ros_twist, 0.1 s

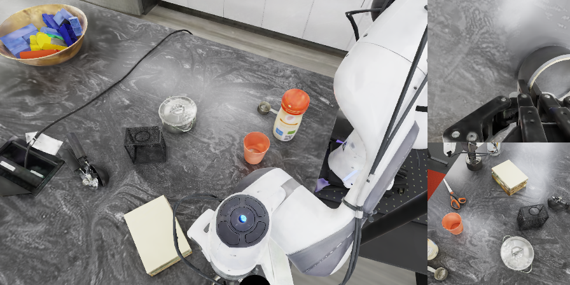R 336 484 43, 0 5 -100, -32 95 5, 7. Camera 344 576 737, 14 -52 -84, -96 -27 0

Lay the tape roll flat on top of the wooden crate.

twist: {linear: {x: 0.049, y: -0.021, z: 0.109}, angular: {x: 0.00, y: 0.00, z: -0.07}}
gripper: {position: 0.000}
